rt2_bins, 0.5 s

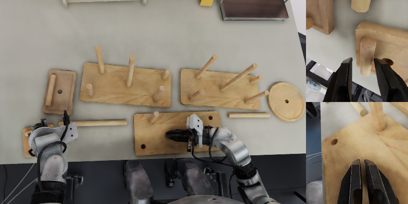R 223 40 24, 8 91 -40, 89 -25 -38, 4. L 227 435 31, 31 45 -84, -89 -17 -42, 25. Camera 146 204 704, 26 -15 -95, 0 -99 16

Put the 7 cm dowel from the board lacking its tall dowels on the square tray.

0 129 129 147 127 125 131 118 122 119 146 122 126 125 190
